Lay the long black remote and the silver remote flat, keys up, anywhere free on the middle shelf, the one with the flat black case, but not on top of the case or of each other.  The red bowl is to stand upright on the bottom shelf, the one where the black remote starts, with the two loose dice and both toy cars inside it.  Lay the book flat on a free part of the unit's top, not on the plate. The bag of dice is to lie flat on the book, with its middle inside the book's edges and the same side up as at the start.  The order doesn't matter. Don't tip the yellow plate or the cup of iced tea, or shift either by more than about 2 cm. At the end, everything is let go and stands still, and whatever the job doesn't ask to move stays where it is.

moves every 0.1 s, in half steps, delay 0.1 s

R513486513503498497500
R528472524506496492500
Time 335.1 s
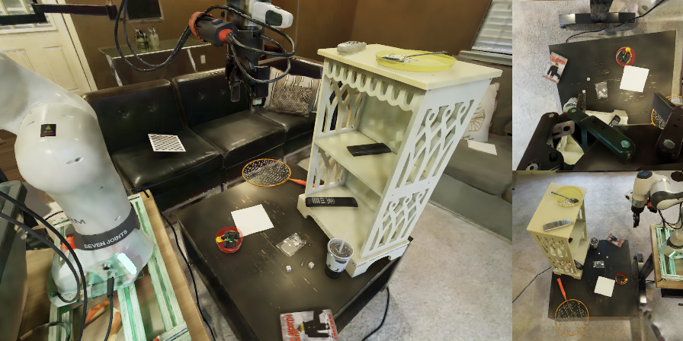C535 R493557390494600498450498587084e395471332

R550448544511494485500
R568426563516490482500
R581410578519488479500
R590404589520486478500
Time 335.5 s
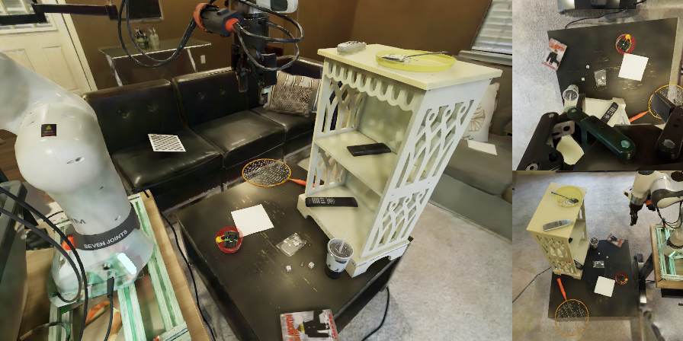C535 R500550395502600503448498586084e396471332

R595402595522484479500
R596404597522484479500
R601404598523484478500
R602406597523484478500
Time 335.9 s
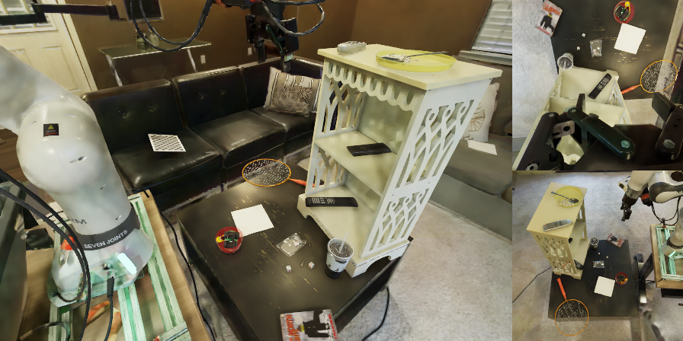C535 R513536407515598514442498582084e401469334

R603408599523484478500
R605410600523484478500
R597422591523484481500
R588434583520486483500
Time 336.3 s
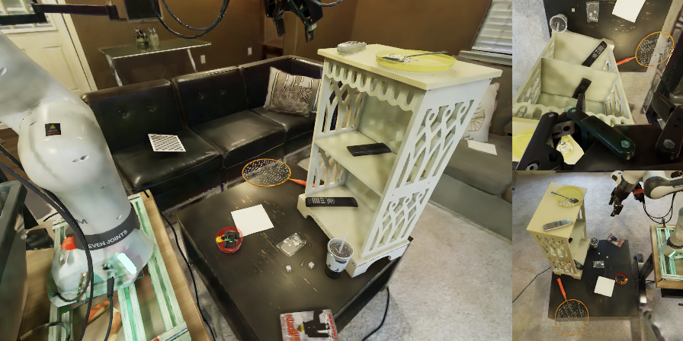C535 R527523420527593525437497577084e408467338

R581444575518486485500
R559458558512490490500
R559462558512490490500
R563460562514490488500
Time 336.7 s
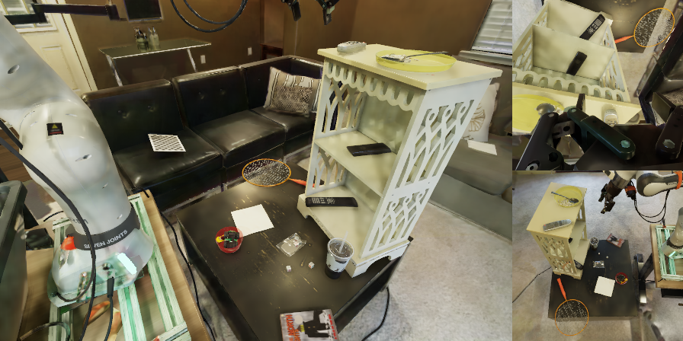C535 R538516429533588533433497574084e415467342

R569458570517488486500
R556468555512490490500
R560474559512490490500
R567476564513490487500
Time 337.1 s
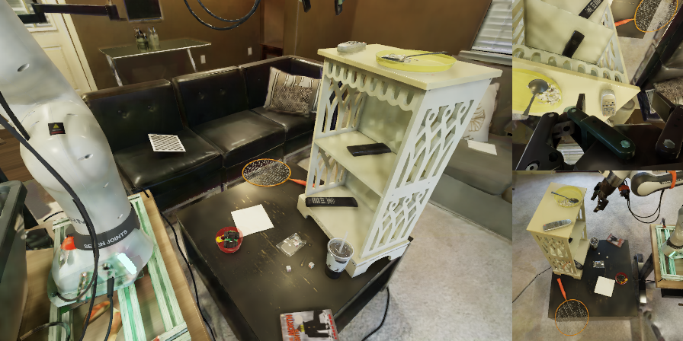C535 R545511437538584540430497572084e421466346

R573476572514488486500
R578488578514488486500
R581496581514490486500
R576502575513490487500
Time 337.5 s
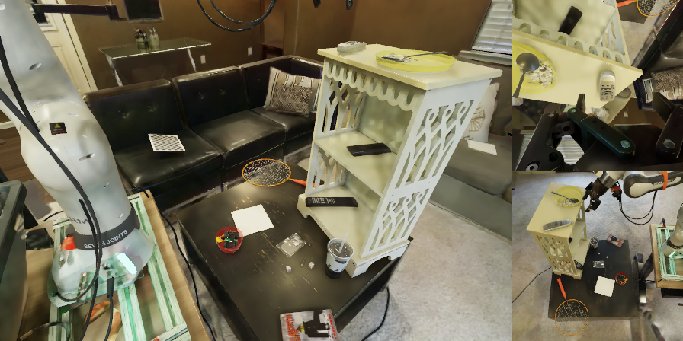C535 R554509445542578546427498569084e428467351

R574514573511492488500
R572524573509492489500
R569528570509492489500
R561534564508494491500
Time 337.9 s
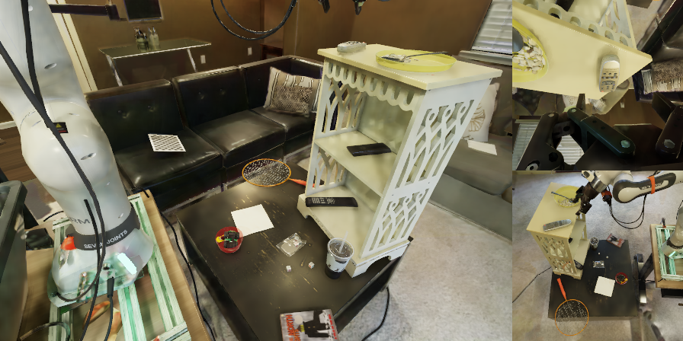C535 R563513455544574551425499566084e436469357

R553532554505494493500
R541528546503496495500
R533518540505496496500
R527510532505496496500
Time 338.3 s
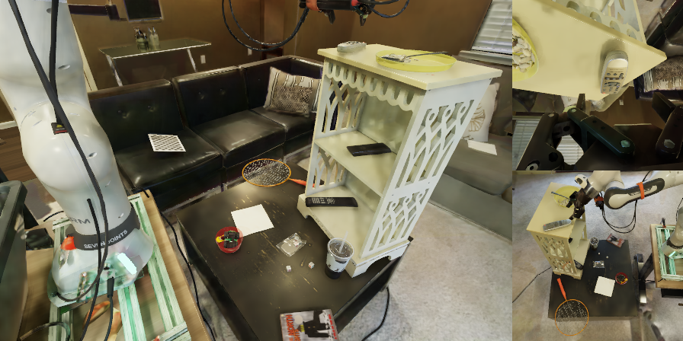C535 R570520461545572553424500565084e442472363

R520506527505496496500
R518504524505496496500
R515504524
R514506523
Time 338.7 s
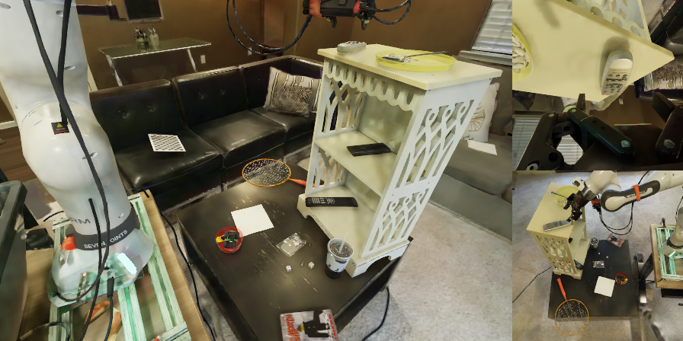C535 R573523464546571554424500565084e445473365

R515506521
R515508521
R513502518
R511498517
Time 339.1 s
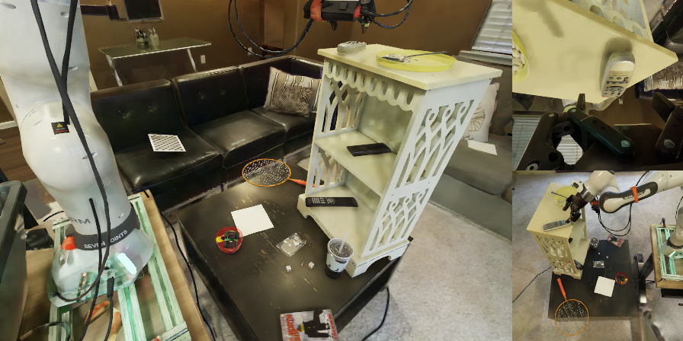C535 R574525465546571554424500565084e446474366

R507494515
R506490513
R505490512
R505492512
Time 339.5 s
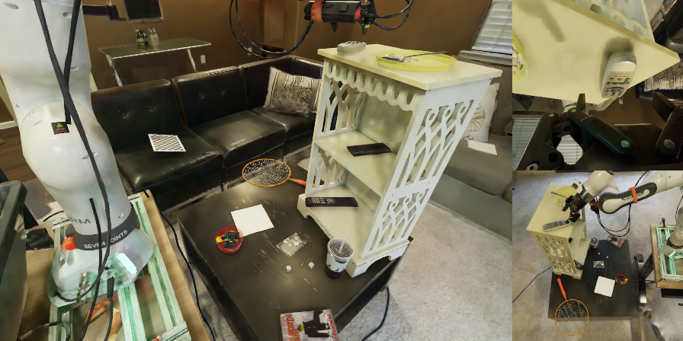C535 R574525466546571554424500565084e447474367

R505494509
R504496507
R504498505
hold
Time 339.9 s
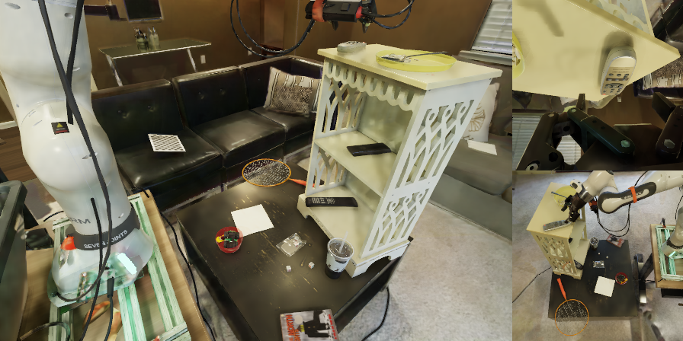C535 R575524467546570555423500564084e448475367

hold
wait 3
R501518507500502500500
R502534514
R502534514
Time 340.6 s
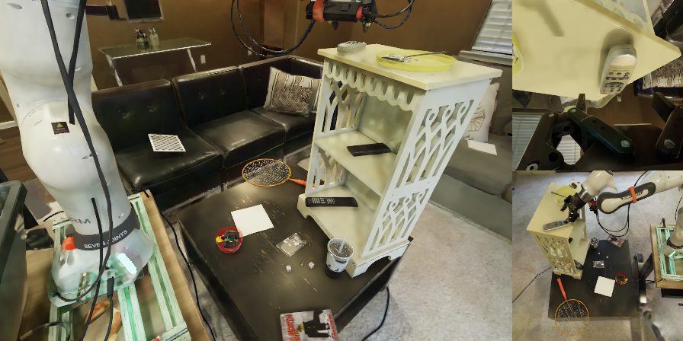C535 R575525468546569555423500564084e448475368

R503540516500504500500
R503536513
R503532510
R502528509
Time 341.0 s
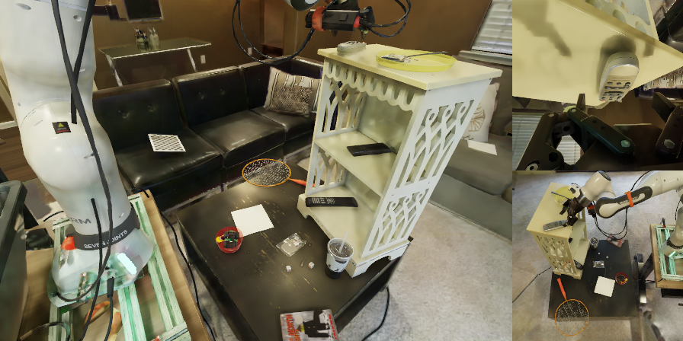C535 R576530470547569555423501564084e450477370

R502522506
R502518506
R502516506
R504516507
